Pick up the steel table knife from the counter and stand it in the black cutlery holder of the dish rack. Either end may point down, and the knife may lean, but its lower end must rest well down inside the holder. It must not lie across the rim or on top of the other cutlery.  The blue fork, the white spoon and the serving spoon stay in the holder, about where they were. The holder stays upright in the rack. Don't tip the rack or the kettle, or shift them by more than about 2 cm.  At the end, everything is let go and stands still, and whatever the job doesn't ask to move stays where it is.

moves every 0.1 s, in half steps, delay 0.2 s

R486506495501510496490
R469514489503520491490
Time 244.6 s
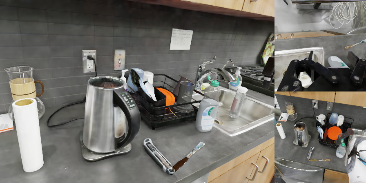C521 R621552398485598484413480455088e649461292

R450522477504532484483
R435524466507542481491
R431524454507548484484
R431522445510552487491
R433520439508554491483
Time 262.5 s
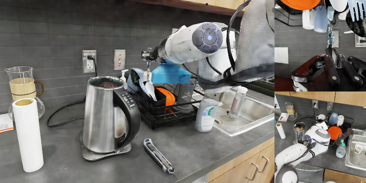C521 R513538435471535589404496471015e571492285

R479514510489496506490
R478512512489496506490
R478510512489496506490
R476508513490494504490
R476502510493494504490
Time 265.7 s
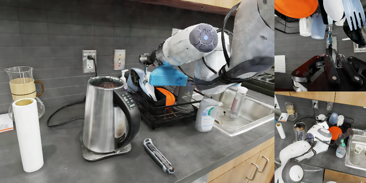C521 R510543436468541586405492469015e571488292

hold
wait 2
R500500500499502501525
R500500500499502501525
R500500500500502500525
R500502500500500500515
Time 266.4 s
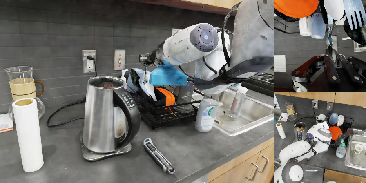C521 R510543437468541586405492469025e571488292

R500502500500500500506
hold
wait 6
R508490474
R519478449
R519476449
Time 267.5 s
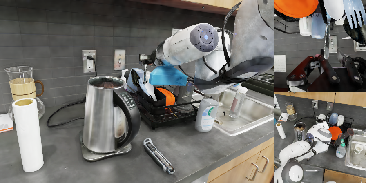C521 R511543436468541586405492469040e573487290

R525472436
R534474430
R538474431
R539476424497502494540
R542480424496502493540
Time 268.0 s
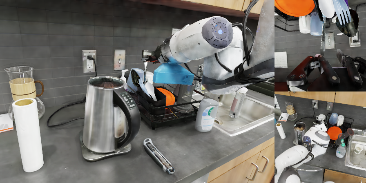C521 R513535425467538586406489468040e580485280

R541486428494502492540
R533498448493500490536
R529506458493500490526
R526510470493498490517
R525510474494498489508
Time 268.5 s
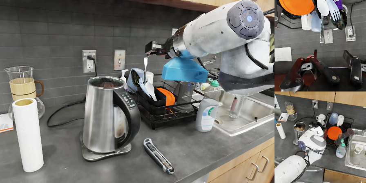C521 R518528411467537587406488469080e593482268

R522512477494498489500
R519514480494498489500
R517516483494500489500
R515516487494500489500
R514516488494500489500
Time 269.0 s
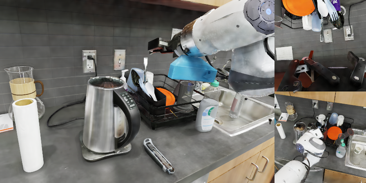C521 R520526406467537587406488469088e601481265

R514516488494498489500
R512518490494498489500
R513520495495498487500
R510522501495498487500
R509524505495500487500
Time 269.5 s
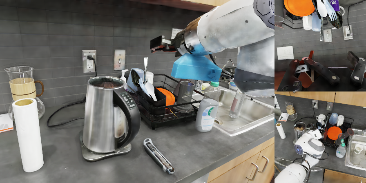C521 R521525403467537587406487469088e605480263

R507522507495500487500
R506522506495500487500
R506522506495498487500
R503520503496498490500
R500514503494498494500
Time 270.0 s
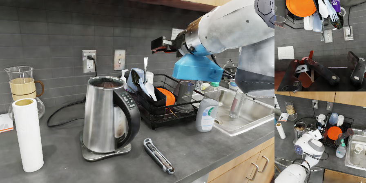C521 R523526403468539587405491470088e607479264

R499508501
hold
R496496502
R496494502
R496492502
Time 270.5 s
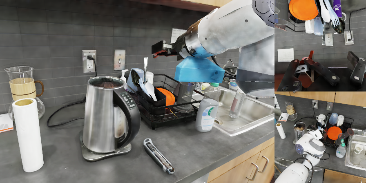C521 R523529404468542585405492469088e608477266

R497494500
R499496501
hold
hold
hold
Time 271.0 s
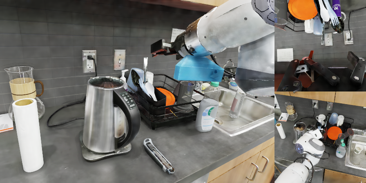C521 R522528404468542585405491469088e608476266

hold
hold
hold
hold
hold
